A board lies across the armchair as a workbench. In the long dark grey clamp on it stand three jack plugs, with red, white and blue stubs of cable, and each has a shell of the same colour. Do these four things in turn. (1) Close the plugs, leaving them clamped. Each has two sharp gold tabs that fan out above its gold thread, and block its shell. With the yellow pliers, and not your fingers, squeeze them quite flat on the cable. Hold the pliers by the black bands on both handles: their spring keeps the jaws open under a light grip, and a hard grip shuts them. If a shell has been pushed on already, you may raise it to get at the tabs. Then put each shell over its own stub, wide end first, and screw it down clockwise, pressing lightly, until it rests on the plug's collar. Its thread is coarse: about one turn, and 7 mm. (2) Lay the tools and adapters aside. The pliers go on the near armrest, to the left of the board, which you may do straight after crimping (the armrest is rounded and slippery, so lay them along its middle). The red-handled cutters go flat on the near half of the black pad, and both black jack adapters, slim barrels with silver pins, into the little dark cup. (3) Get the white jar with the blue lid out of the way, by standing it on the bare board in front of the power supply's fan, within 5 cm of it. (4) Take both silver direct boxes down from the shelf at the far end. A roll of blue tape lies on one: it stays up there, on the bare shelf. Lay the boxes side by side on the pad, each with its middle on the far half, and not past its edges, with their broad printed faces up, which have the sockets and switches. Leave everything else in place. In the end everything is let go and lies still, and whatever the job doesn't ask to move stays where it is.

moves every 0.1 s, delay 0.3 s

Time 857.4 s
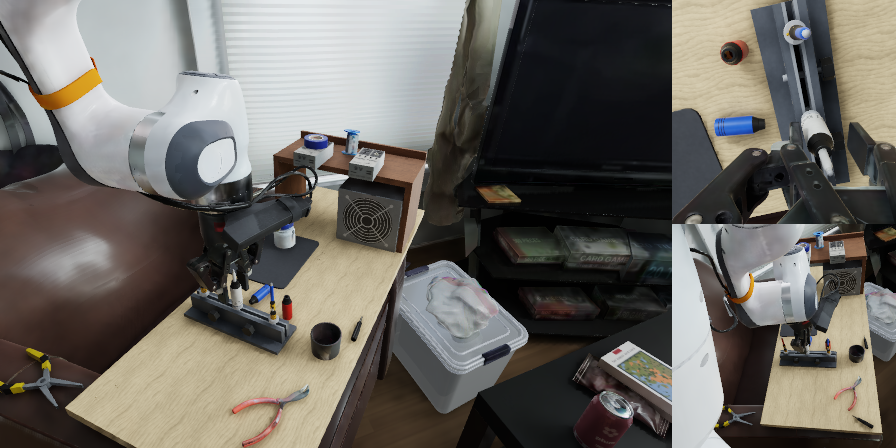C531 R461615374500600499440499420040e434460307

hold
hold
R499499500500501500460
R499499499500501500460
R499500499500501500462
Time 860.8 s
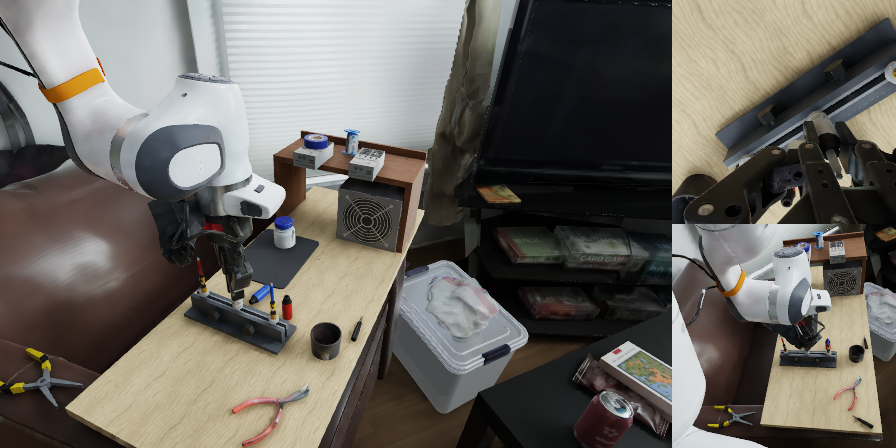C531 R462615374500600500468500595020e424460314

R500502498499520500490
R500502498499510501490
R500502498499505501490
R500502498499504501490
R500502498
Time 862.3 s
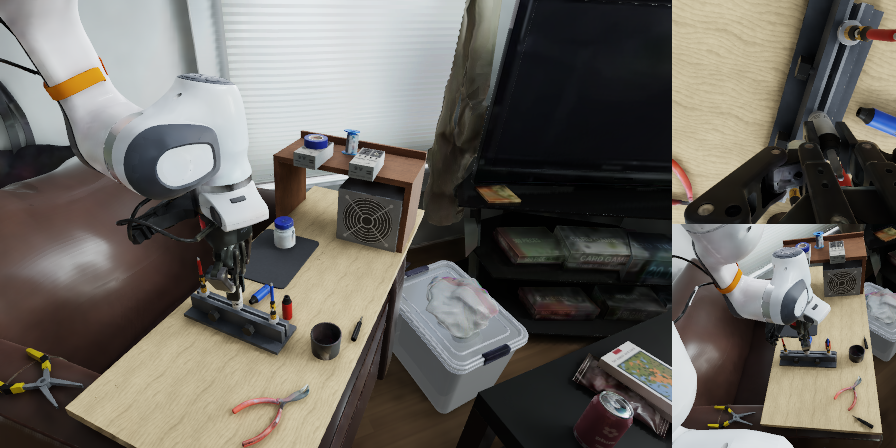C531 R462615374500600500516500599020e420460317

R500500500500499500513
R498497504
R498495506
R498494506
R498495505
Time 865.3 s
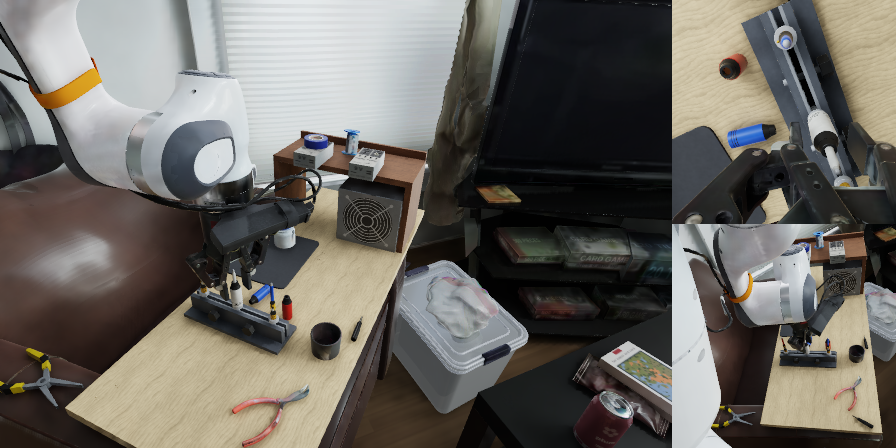C531 R462614374501600500429501430040e433459308

R500505499
R500505499
R500504500
R501502501
R501501503
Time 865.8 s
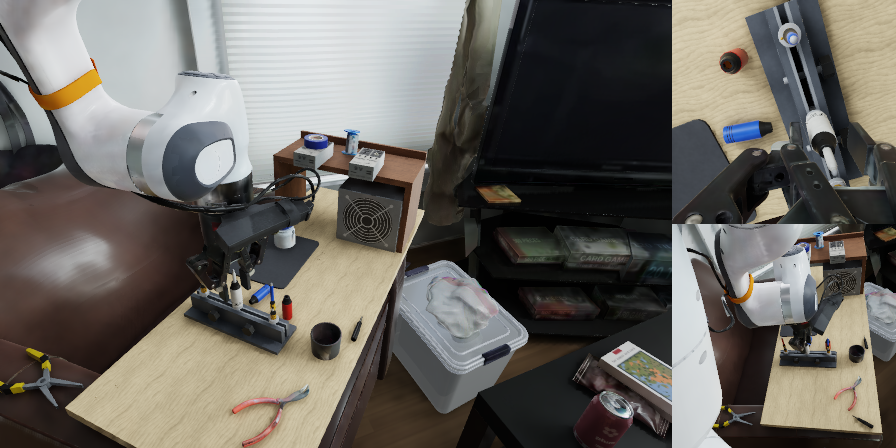C531 R461615374500600500431500427040e434460308

R501500503
R501499504
R501500503
R501500503
hold
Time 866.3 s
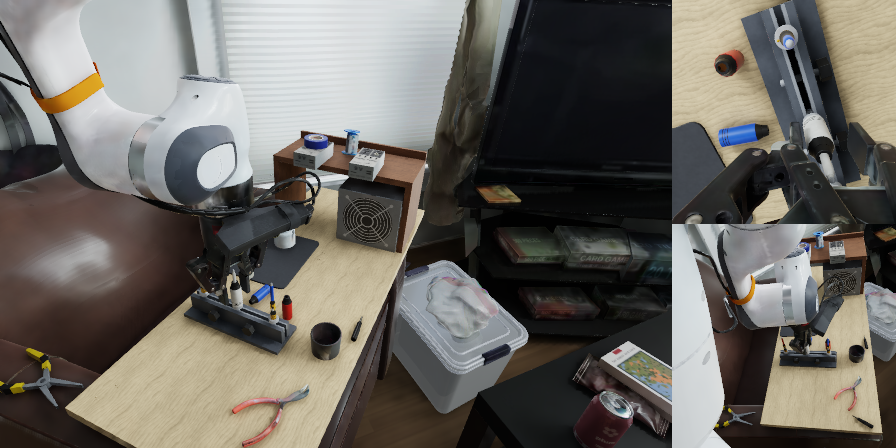C531 R461615374500600500432500427040e435460308

R500500501500500500480
R500500500500500500480
R500500500500500500482
R500500500500500500492
hold
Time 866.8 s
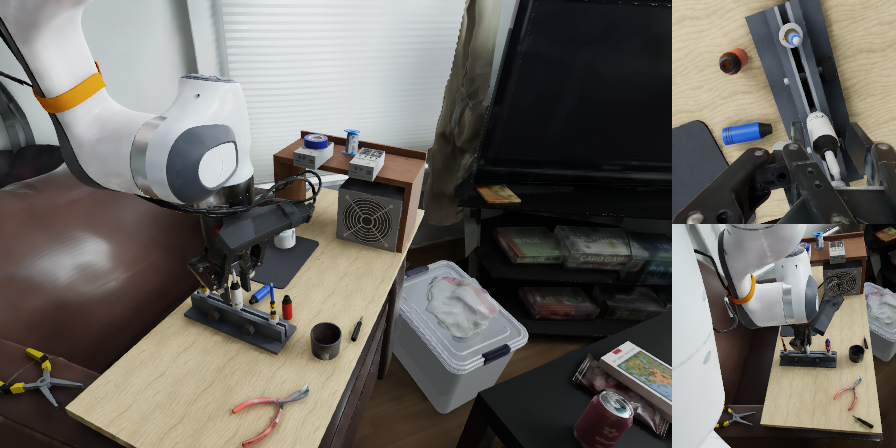C531 R462615374500600500432500427028e435460308

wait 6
R499500499500508500500
R499501499500516500500
R499501499500531500500
R499501499500542500500
R499501499500554500500
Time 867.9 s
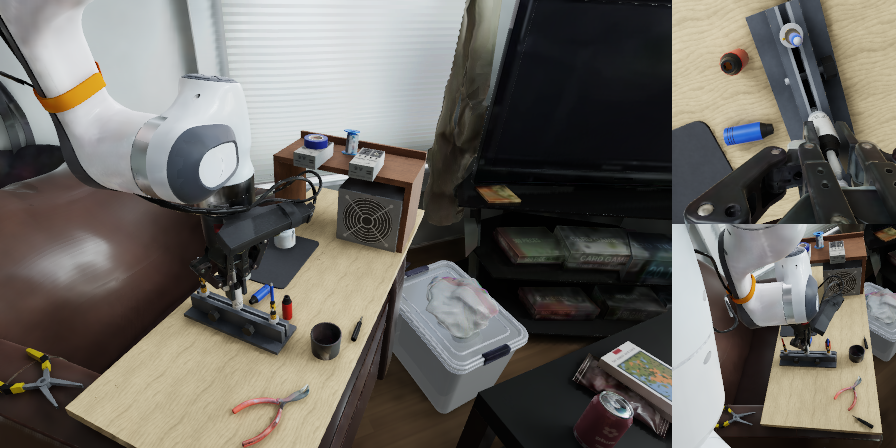C531 R462615374500600500428500430020e434460308

R499501499500562500500
R499501500500567499500
R499501500500569499500
R500501500501570499500
R500501500501571499500
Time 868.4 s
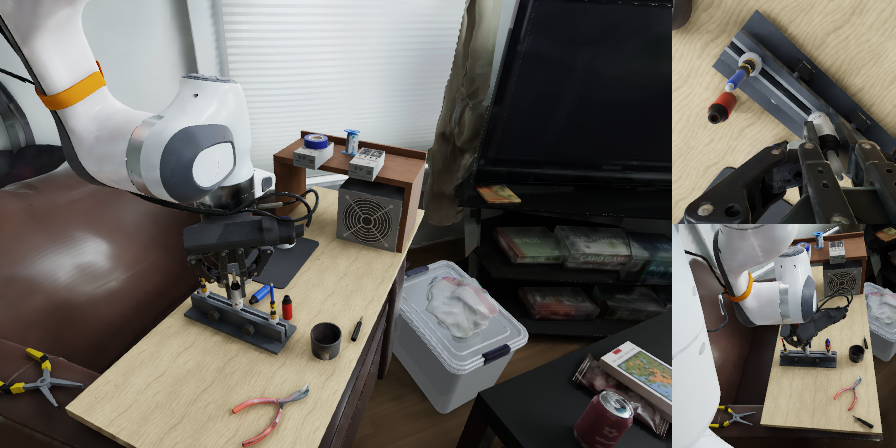C531 R462615374500600499401500488020e431460311

R500500499501571499500
R500500499501572499500
R501500500501572499500
R501500500501572499500
R501500499501572499500
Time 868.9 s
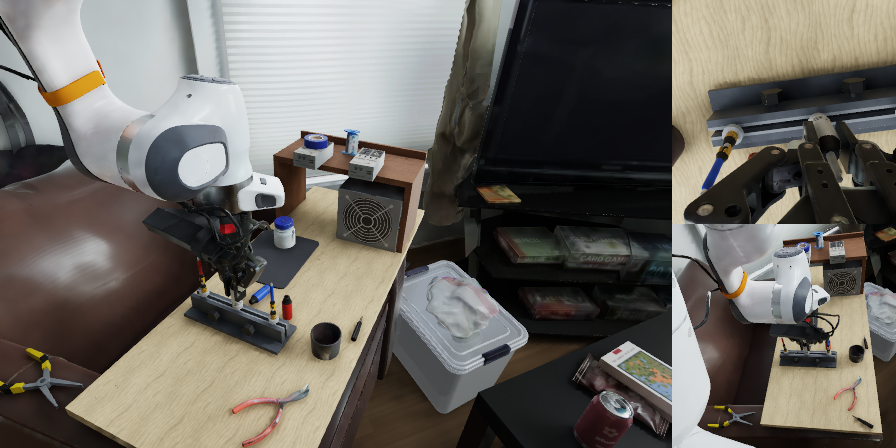C531 R462616374500600498427501568020e426460314

R502500499501572499500
R502500499501572499500
R502500499501572499500
R503500498501572500500
R503500498500572500500
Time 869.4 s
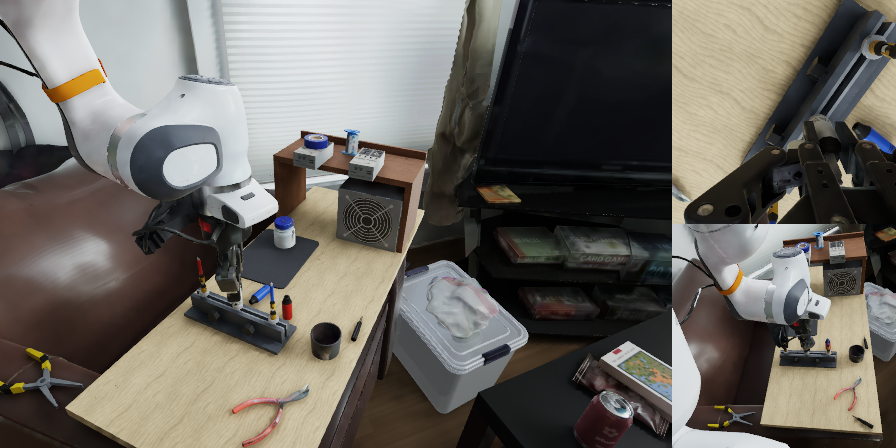C531 R461616374500600499507501600020e421460317

R503501497500571500500
R502501497500572500500
R502501497500563501500
R501501497499555501500
R501501496499537502500
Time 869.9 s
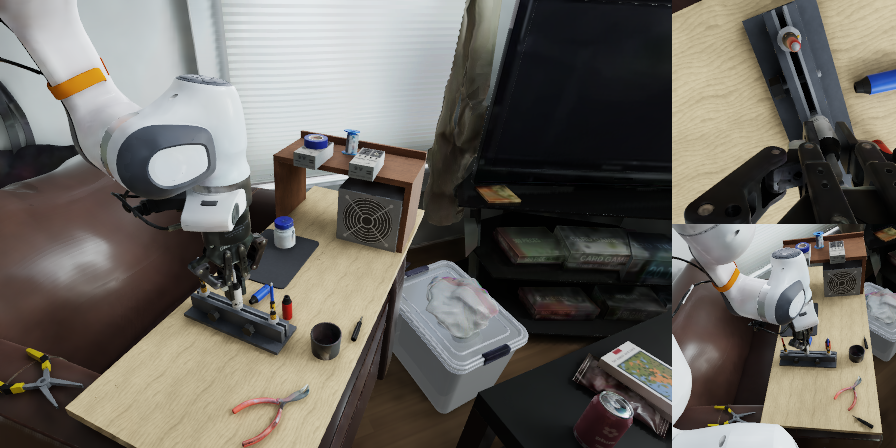C531 R461616375501600501582499557020e416461319

R500501497499523502500
R500501497499512502500
R500500497499508502500
R500500497499506502500
R500500498499505501500
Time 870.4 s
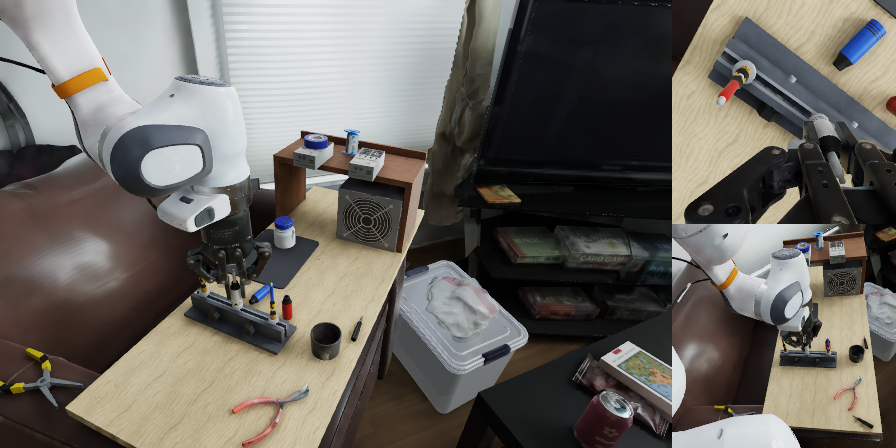C531 R461616374501600501598499518020e413461321

R500500498499504501500
R500500498
R500500498
R500500498
R500500498
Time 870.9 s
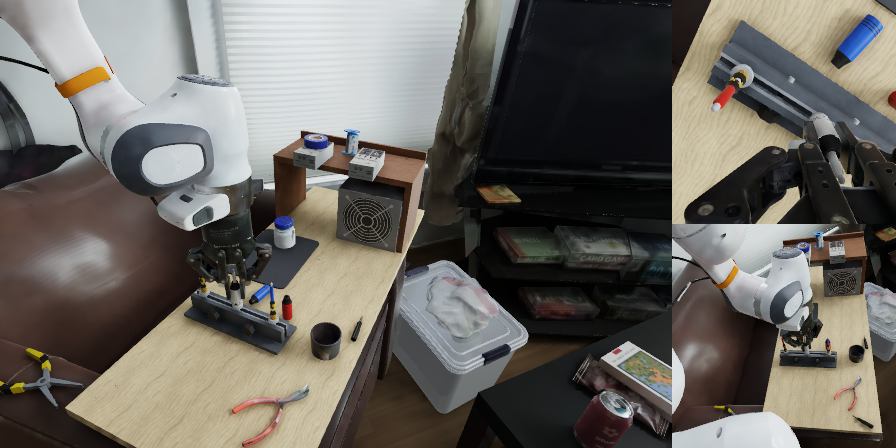C531 R461616374500600500599500513020e412462321

R500500498
hold
R500500498500499500525
R500500498500499500525
R500500499500499500523
R497499503501499500514
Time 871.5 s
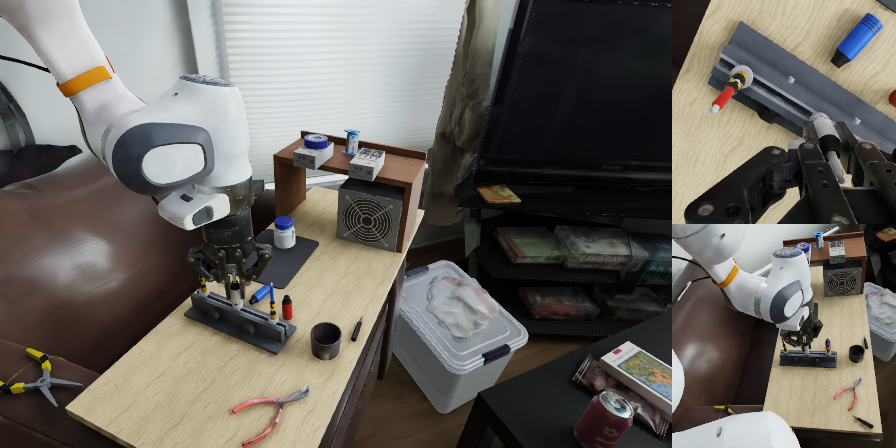C531 R461616374500600500599500512022e412462322

R496498505501498500505
R496498505
R496498505
R498498505
R499497504
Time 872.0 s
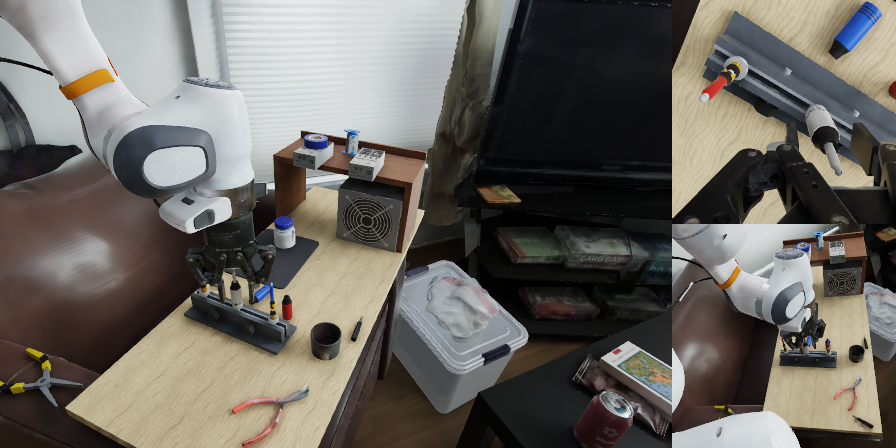C531 R462617373500600499599500512045e412462322

R501497503
R501497502
R501498501
R501476500
R501453499
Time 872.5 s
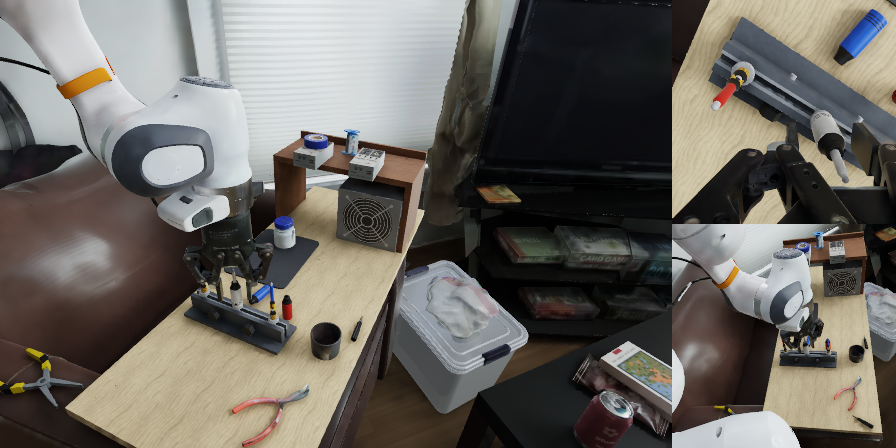C531 R461616374500600499599500513045e412461321

R502433498
R499421496
R497439494500495503500
R497461492500488503500
R499483491499481502500
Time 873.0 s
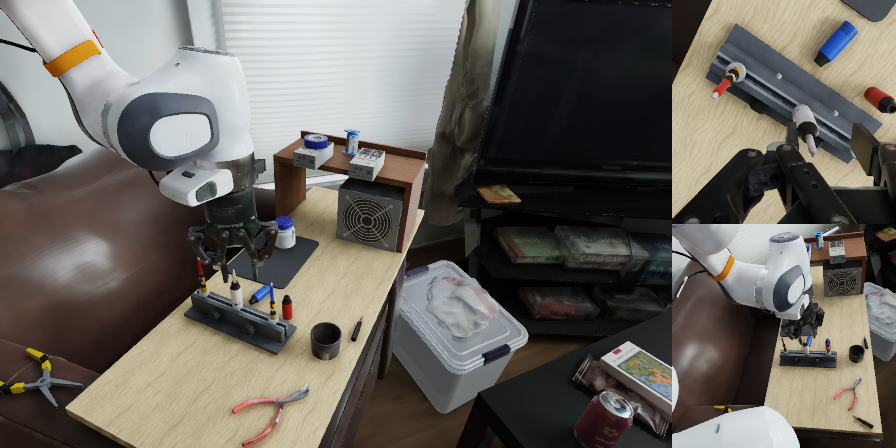C531 R464602376503600500599498516045e411457313

R502497491498477501500
R507504492497474500500
R510505493497474500500
R513505494497473500500
R514506497497473500500
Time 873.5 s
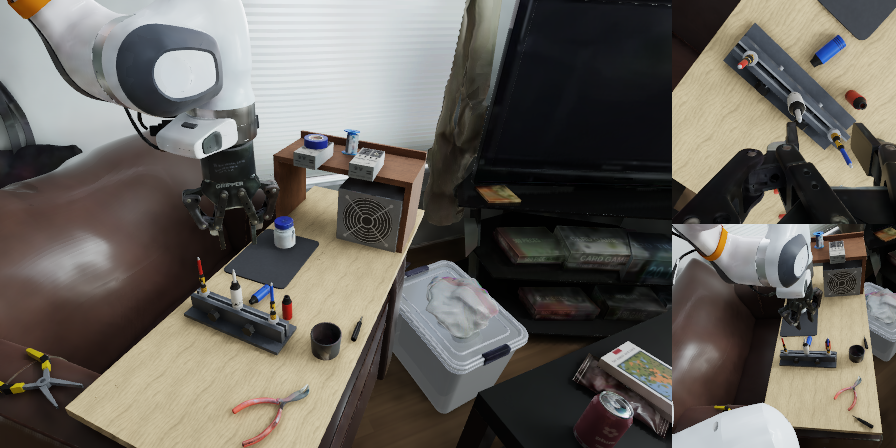C531 R464591377500600503593499538045e412451301

R515506499497473500500
R515507501497474500500
R515508502497474500500
R515509502497474500500
R515509502497474501500
